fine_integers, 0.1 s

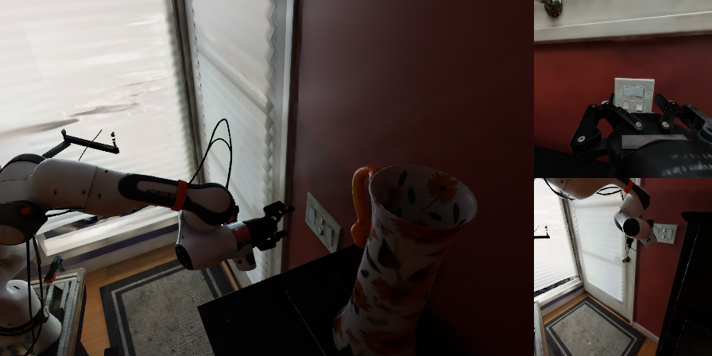R 817 -61 433, 90 37 -21, 20 7 98, 88. Camera 551 -798 1178, 20 77 -60, 97 -25 1
81714,-6139,43278,11349,16700,13566,8840

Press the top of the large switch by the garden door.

82094,-6470,43855,11311,16437,13482,8840
